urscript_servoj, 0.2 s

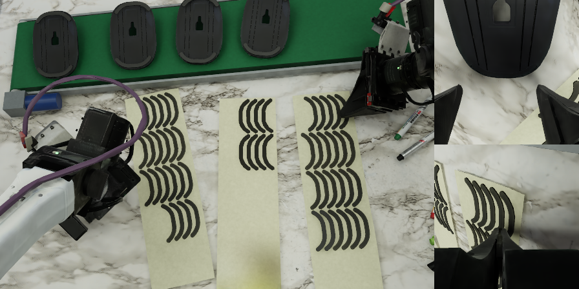R joints 9 124 85 -31 -36 12, 415 -135 23, 19 63 -75, 11 -77 -63, 0. L joints -15 82 43 -42 -23 -63, 235 283 27, 24 34 -91, 75 -66 -5, 86. Camera 4 0 852, 38 10 -92, 4 -99 -9
servoj([0.1576, 2.1625, 1.4831, -0.5421, -0.6326, 0.2130]) # right
rq_move(255) # right
servoj([-0.2698, 1.4232, 0.7460, -0.7323, -0.3986, -1.0911]) # left
rq_move(4) # left

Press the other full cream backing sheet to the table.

servoj([0.1577, 2.1928, 1.4541, -0.5208, -0.6412, 0.1943]) # right
servoj([-0.2748, 1.4035, 0.7676, -0.7497, -0.4117, -1.1125]) # left
rq_move(0) # left
